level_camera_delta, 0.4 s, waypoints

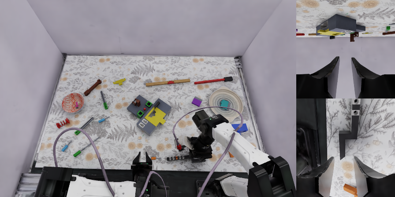R 234 847 139, -24 92 -32, -9 30 95, 35. L -25 778 124, 0 76 65, -100 0 1, 23. Camera 909, 0 89 46, 100 0 0

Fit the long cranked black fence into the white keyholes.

R492532486500499501499 L500500500500500500501
